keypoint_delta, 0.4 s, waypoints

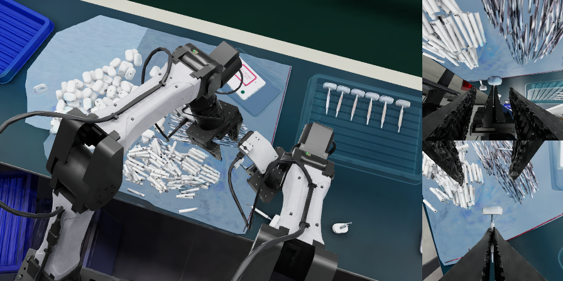R 89 841 247, -44 84 32, 67 7 74, 5. L 30 804 293, 33 88 -34, 64 6 77, 54. Camera 890, 0 93 36, 100 0 0

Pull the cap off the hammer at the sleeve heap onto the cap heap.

R495485510500496514493493509 L514513496506495504512503511
